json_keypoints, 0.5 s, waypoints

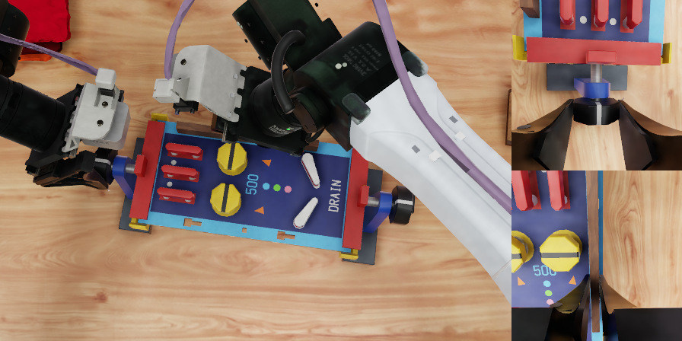R 345 -5 131, 7 47 -88, 99 -14 1, 9. L 317 183 110, -19 -68 -70, -98 13 13, 46. Camera 148 -1 755, 24 0 -97, 0 -100 0
{"right": {"points": [336.8, -61.2, 236.6, 330.9, -2.9, 130.9, 359.5, -6.9, 131.0]}, "left": {"points": [339.4, 265.2, 194.3, 284.5, 187.3, 114.2, 349.5, 178.7, 105.3]}}

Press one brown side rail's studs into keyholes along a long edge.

{"right": {"points": [333.5, -63.8, 225.8, 329.9, -10.2, 118.1, 349.7, -13.1, 117.8]}, "left": {"points": [339.5, 265.1, 194.3, 307.0, 184.3, 111.1, 326.9, 181.7, 108.4]}}
